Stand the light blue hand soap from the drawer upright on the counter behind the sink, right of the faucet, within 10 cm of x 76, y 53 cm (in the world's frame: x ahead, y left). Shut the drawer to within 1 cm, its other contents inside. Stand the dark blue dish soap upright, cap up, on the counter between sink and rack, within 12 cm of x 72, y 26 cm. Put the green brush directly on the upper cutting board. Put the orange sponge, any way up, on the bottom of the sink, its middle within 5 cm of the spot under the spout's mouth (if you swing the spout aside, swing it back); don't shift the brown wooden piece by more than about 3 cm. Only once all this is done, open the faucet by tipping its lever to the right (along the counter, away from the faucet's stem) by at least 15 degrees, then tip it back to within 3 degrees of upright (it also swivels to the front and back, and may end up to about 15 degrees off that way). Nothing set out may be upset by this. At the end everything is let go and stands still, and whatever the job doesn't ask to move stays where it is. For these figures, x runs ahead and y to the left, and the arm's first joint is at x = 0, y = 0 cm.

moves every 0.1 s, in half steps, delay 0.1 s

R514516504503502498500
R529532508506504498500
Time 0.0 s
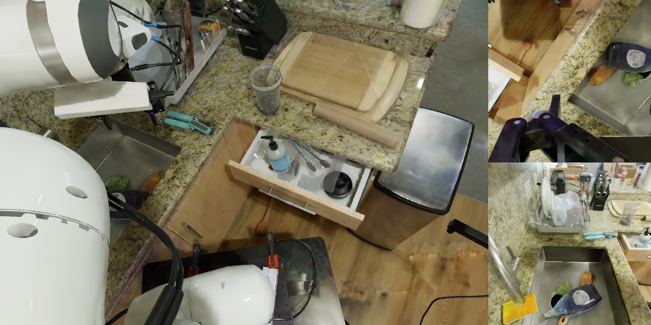C561 R421618338483598497402483487089e462557224

R559562517513510494500
R586586521519514492500
R613610523524516488500
R626622520528516488500
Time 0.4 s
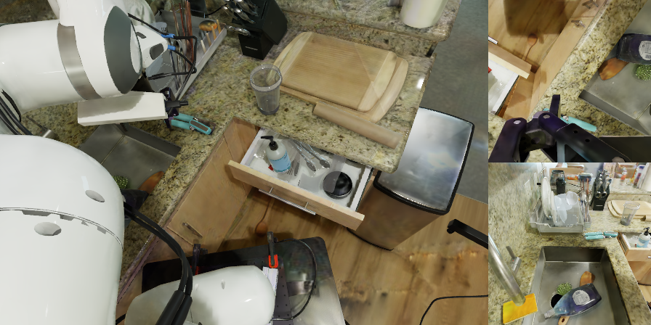C561 R429629343485599504401486493089e462558222

R630628519530518486500
R632630518532518485500
R632630518532516485500
R632628518532516485500
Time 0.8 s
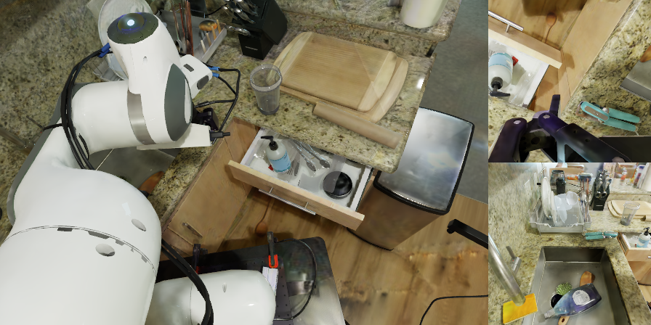C561 R448649348493598519400492502089e460559219

R629630517530512483500
R627630521528510483500
R624636524523504481500
R622640525519500479500
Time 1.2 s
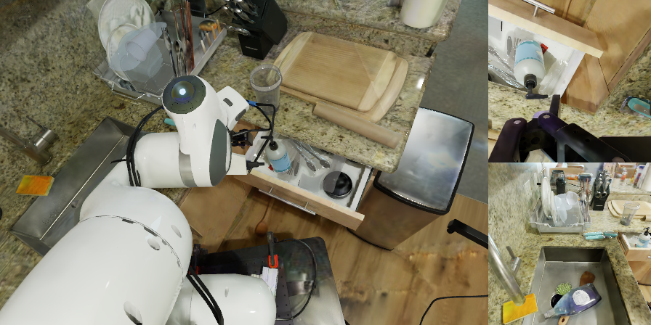C561 R466668351501594535400498509089e458557226

R619646528515492478500
R616652530511486476500
R606646530507482477500
R593638530504482479500
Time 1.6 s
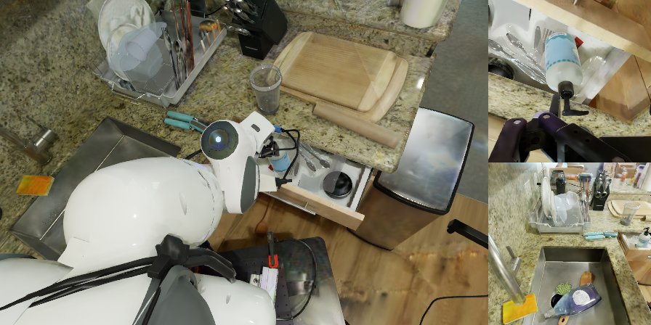C561 R483687354511589544401510505089e459554250

R568612530503484485500
R552584533504488489500
R534550529502492493500
R522524524502496496500
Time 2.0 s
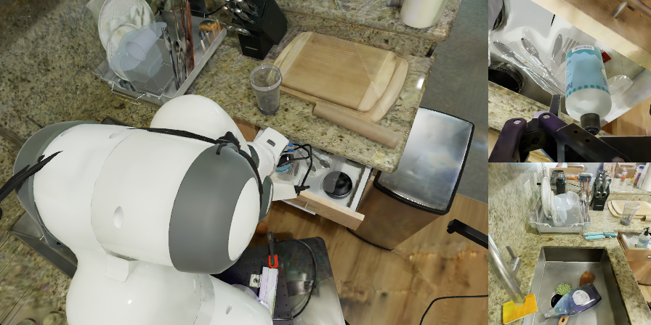C561 R491702355513588545401516499089e465556275

R515506519
R512494516
R512492511
R512494508
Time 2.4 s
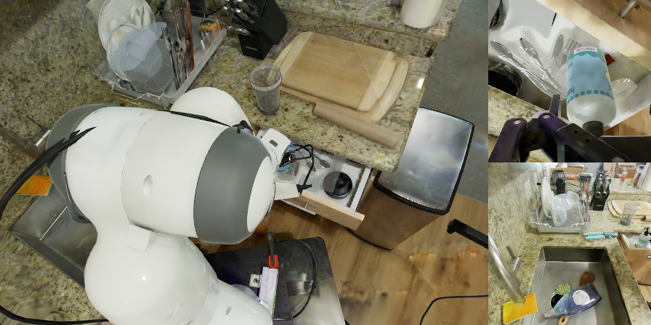C561 R491704357513588546401516498089e468558279

R509494505
R507496502
hold
hold
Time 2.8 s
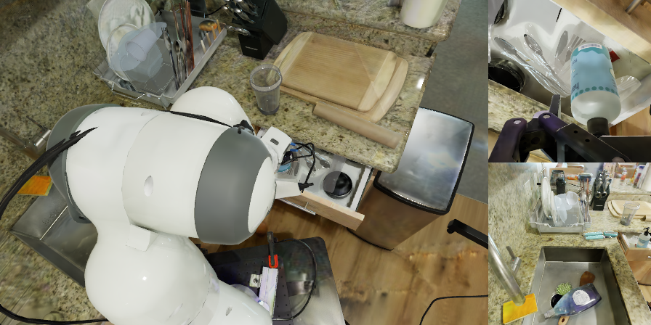C561 R493703358514588546401517498089e468558279

hold
hold
R502518512
R505536522
R508568542
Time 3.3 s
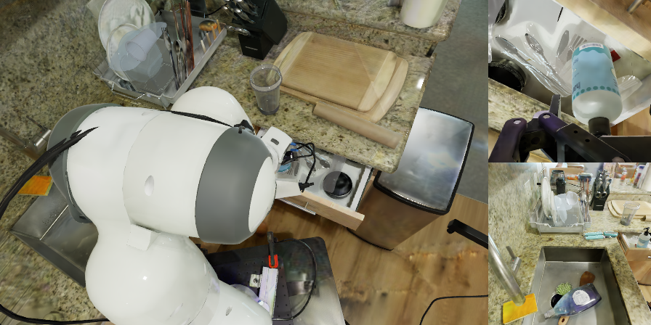C561 R493703358515587546402517498089e469560282

R509594557
R507598563
R510594564
R511578558
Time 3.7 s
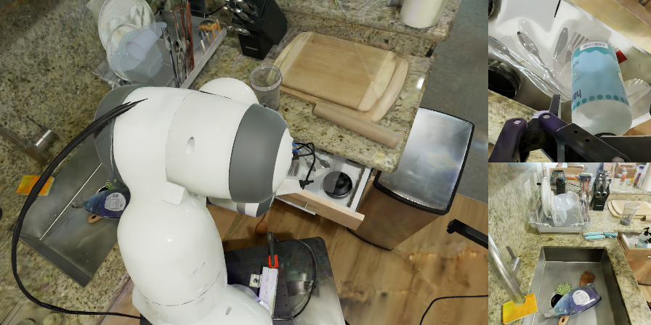C561 R494714365514588546401516498089e473566293

R511560552
R507540535
R505524522
R503512510
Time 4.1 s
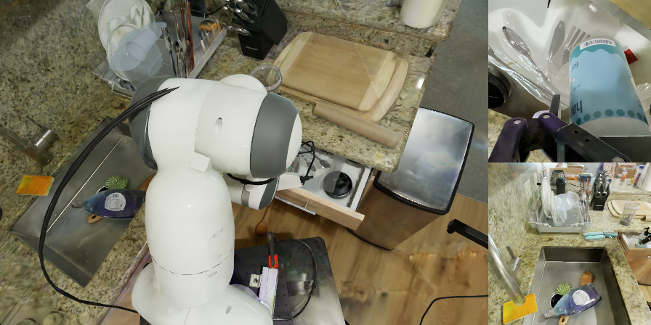C561 R495721371513588546401516498089e476573302

R502506503
R503504500500498497460
R502504499499498498460
R500504500499498498460
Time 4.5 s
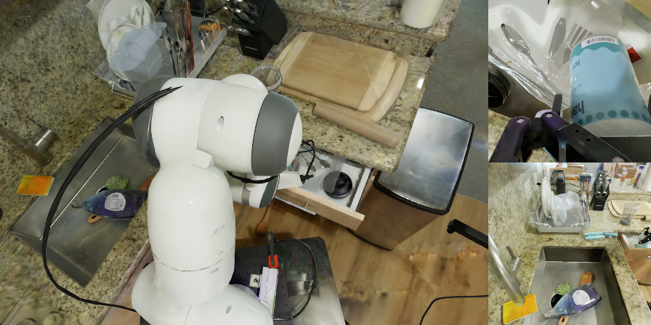C561 R495721372514587546401517498075e476574303

R498504501499498498460
R498504501500498500460
R499504498500500500460
R499504498498500501460
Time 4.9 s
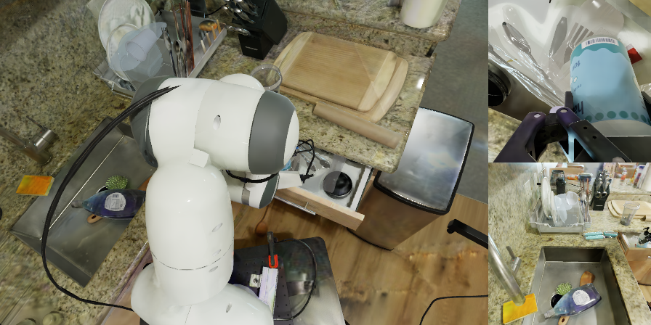C561 R495721372514587547402517498065e476574303

R499504498498500501460
R499504498
R499504498
R499504498
R499504498
R499504498
R499504498
R499504498
R499504498
R499504498
R499504498
R499504498
R499504498
R498484497
R498464497
R495426494
R494386492
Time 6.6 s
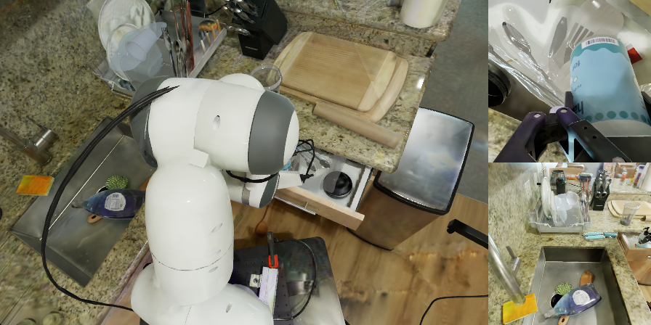C561 R495720372514588545401517497065e474571300

R482346494502504503490
R468320489503510508490
R444308488504518515490
R428306486505524519490
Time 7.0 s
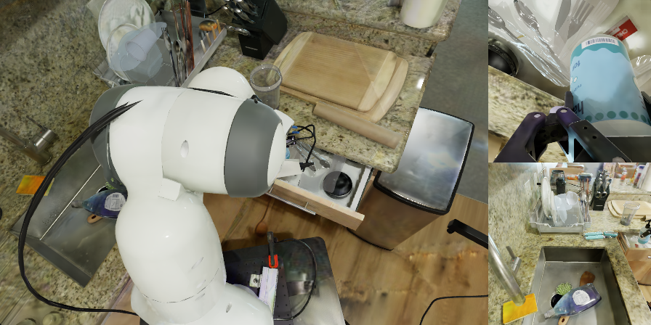C561 R493703376512588545401513501065e468562286

R428326483505526519490
R428346483506526521490
R438382483505522519490
R455412482505518516490
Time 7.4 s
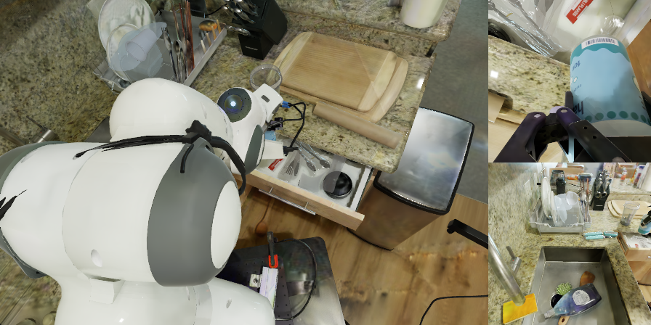C561 R483681377509589545401504511065e459554266

R475444482503514510490
R488466482502510506490
R493478482502506503490
R495484484502506503490
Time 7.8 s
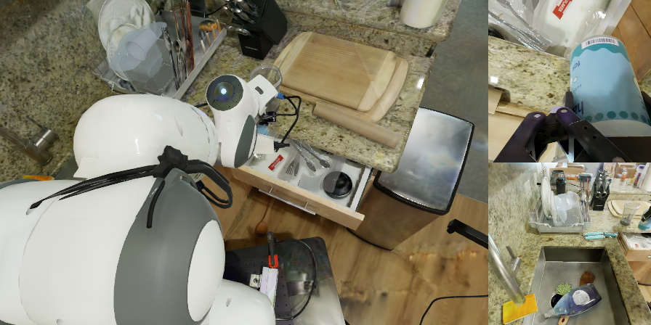C561 R481676377507589545401501515065e457553259

R493484485504504502490
R494482487504504502490
R494482487
R494484489
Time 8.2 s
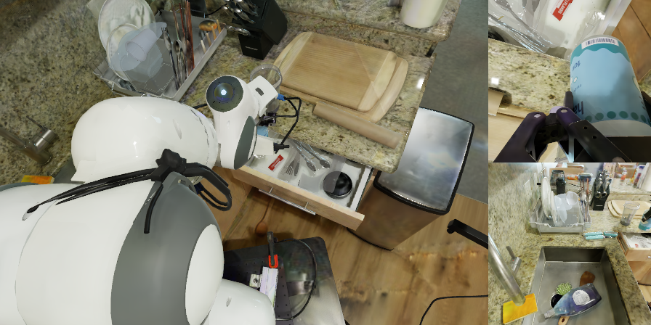C561 R481675376508589545401500516065e457553258

R493490495
R495496497
hold
R500504503
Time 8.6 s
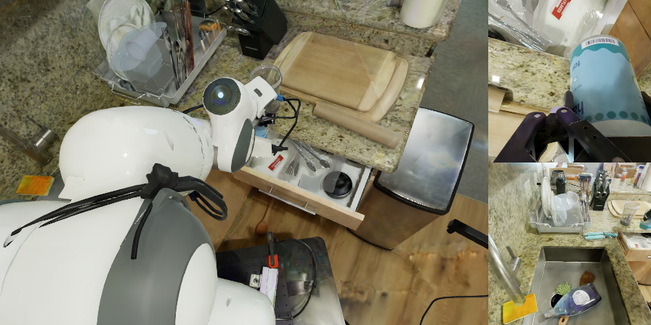C561 R480673375508588546401500517065e456553255

R501504504
R501504504
R501504504
R501502504
R501502504
R501502504
R501502504
R501502504
R501502504
R502500506
R502500506
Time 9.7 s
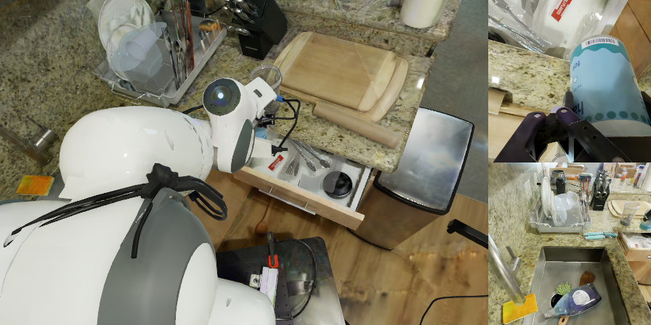C561 R480674374507589546401500517065e456553255

R501498504
hold
hold
hold
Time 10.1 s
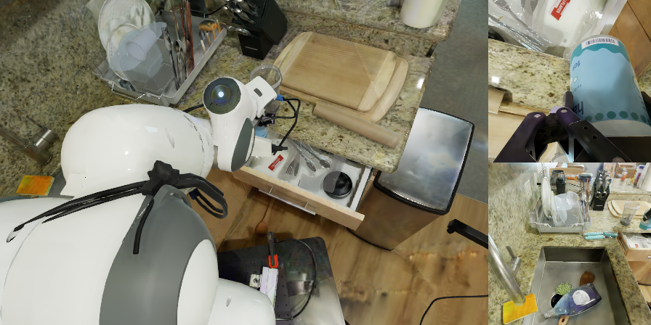C561 R479674375507589546401500516065e456553256

hold
R481498505500496500490
R461496508500492500490
R421492517501484502490
R391490523501478502490
R360488530501472502490
R344486532501468502490
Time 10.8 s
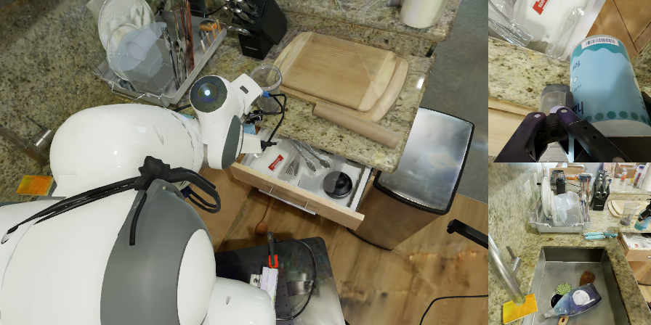C561 R465672378502588547400499506065e455553256

R335486534501466502490
R334486535502466503490
R336488538501466502490
R336490541501466502490
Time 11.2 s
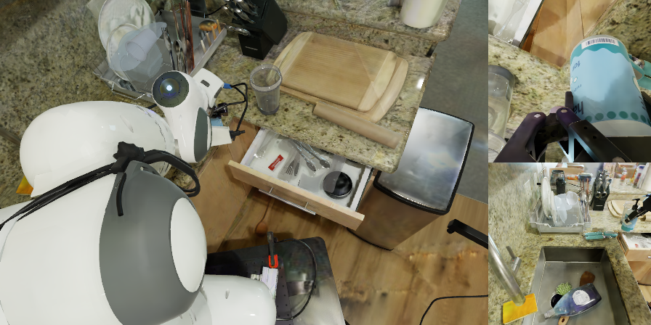C561 R439670383493587549401499487065e453553258

R338492544501468502490
R337496548501468502490
R337500553500470500490
R340504559500470500490
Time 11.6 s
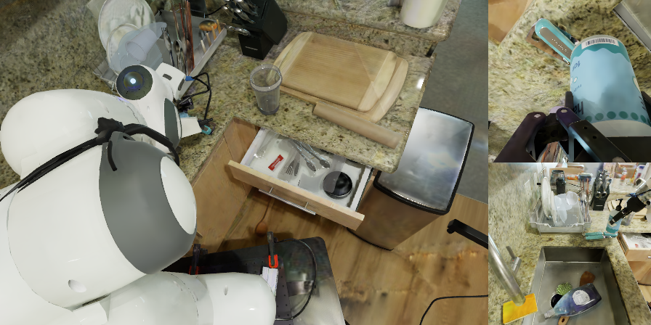C561 R413667389483586548404498470065e450554266

R342508565500474500490
R340512569500476500490
R339518574502478499490
R339522577502480499490
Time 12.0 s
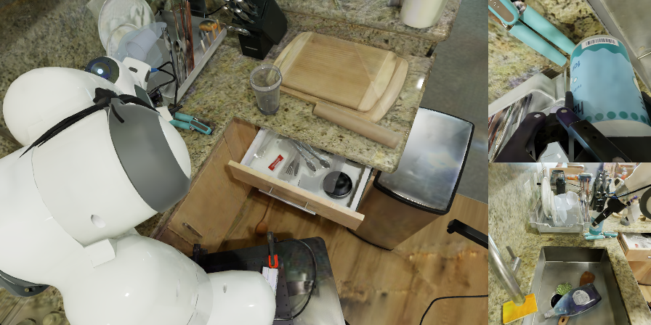C561 R388667396476586545410498457065e447558278

R341526583502482499490
R343530589500484500490
R346532595502486499490
R345534598502486499490
